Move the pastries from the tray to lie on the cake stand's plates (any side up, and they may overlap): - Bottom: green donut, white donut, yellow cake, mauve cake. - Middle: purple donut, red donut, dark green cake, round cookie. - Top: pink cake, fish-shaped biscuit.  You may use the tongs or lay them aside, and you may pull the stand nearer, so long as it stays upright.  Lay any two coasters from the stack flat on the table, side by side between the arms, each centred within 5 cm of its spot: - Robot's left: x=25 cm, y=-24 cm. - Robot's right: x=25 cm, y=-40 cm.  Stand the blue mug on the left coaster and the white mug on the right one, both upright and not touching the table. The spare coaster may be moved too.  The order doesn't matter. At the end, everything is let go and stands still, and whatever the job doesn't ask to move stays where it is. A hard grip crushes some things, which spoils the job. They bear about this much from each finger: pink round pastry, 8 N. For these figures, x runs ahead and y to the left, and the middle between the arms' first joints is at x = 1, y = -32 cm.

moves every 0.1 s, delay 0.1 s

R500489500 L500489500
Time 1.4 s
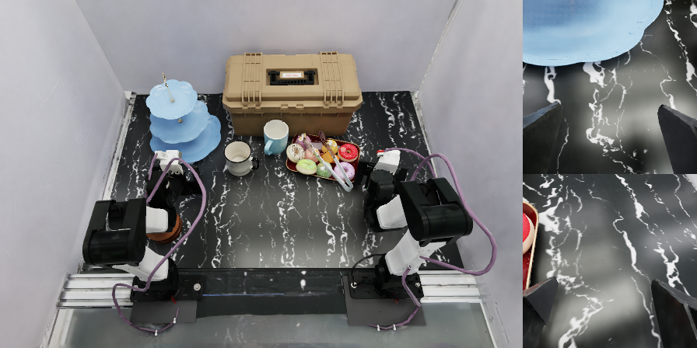C559 R590724390535528589593485468090 L431723389514535593599490488091

R500478500 L500478500
R497465500499498501500 L496468495497499501500
R494454502500496502500 L492460493496498502500
R487459501495490504494 L484474482487496503487
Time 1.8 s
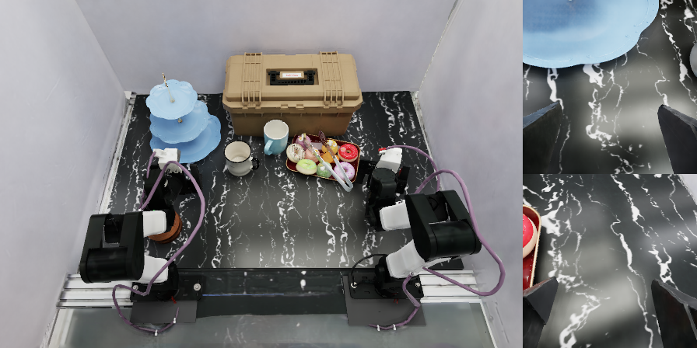C559 R590720389535528589594485468090 L432720387514536592599490488091

R481471496488485505494 L477494469478494504487
R477485491482481506489 L472513458470492505481
R473492489480479506493 L471520451467493505490
R471499488479477505489 L471517449467493505484
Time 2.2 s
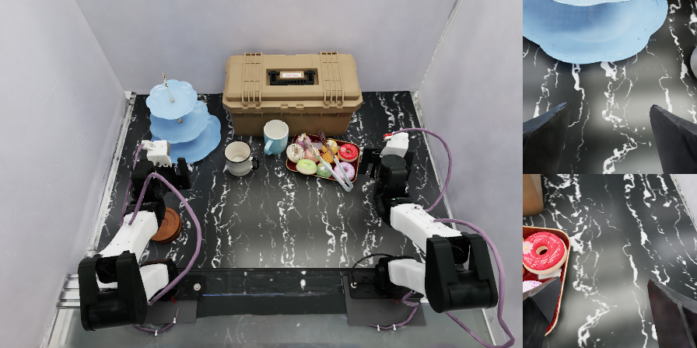C559 R585704390522531592597489480081 L425710382508546589600492495072

R469502487479477505493 L471513448468494504490
R470503487480476504489 L473509448469494503484
R470501487482476503494 L474508448469495503490
R471501488483476502490 L475506447469496502484
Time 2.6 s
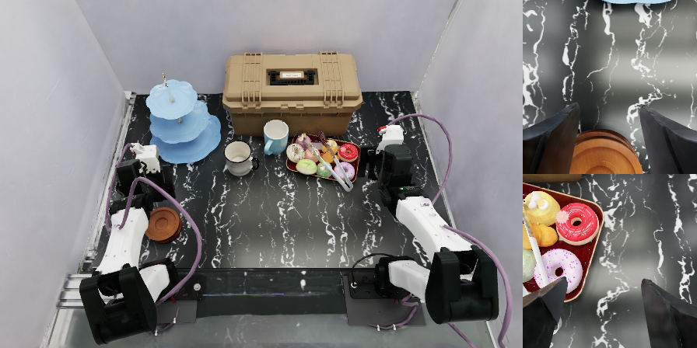C559 R578704387504547588600493499071 L417712371500566575600495505057

R470502488484476501493 L475504447469496501490
R472507489484476500489 L476505449470496500484
R474511490485478499493 L480505452473497499490
R478510491488481498496 L486504459477499498493
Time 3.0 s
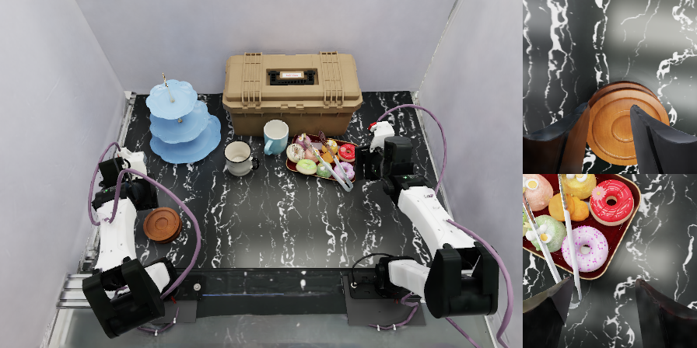C559 R570705384484562577597497522058 L407713357494585553599498514036

R480509493491483498494 L490501468483500498495
R480507494493484498494 L494499476487501499500
R482506497495486499495 L495498482490501499500
R484504499496487499500 L496497486492501499500
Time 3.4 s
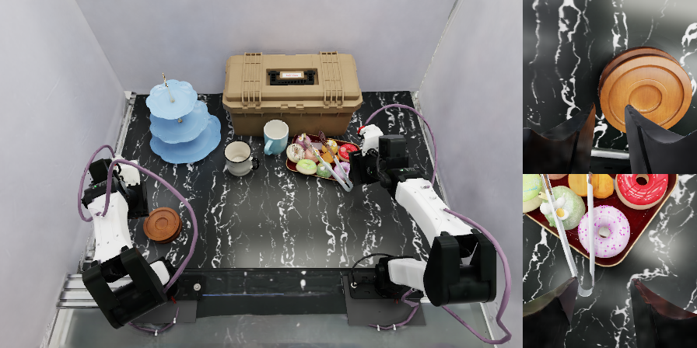C559 R566710381475571566594500535050 L404714348494592539599499516028

R486501500497489499500 L496496489493500499500
R489497502499491499500 L497496492495500500500
R490496502500492499500 L498496494497501500500
R490498502500492499500 L499496495
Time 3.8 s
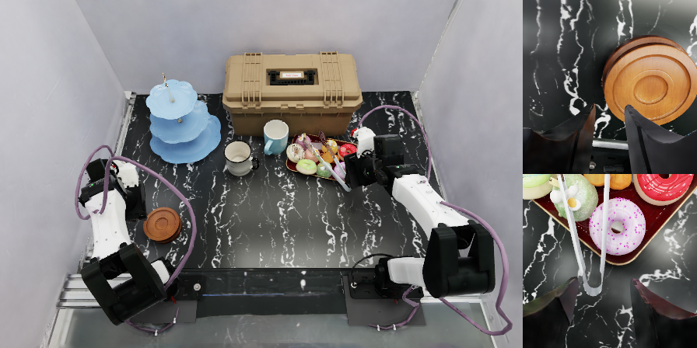C559 R564713380472575560591501542050 L403714346495594535599499516028

R489499502499492499500 L499496496
R489499502499492500500 L499496496
R490497503500493500500 L499496496
R493494503501494500500 L499496497
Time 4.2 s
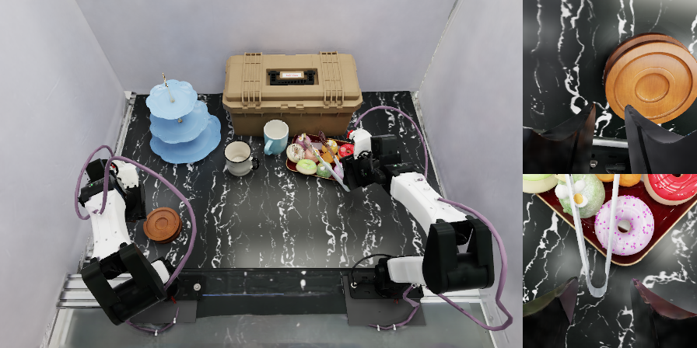C559 R562715379470576557589501545050 L403714345495594534599500516028

R493493503501495500500 L500497498
R494492504502496500500
R494493504502496501500
R494493504502496501500
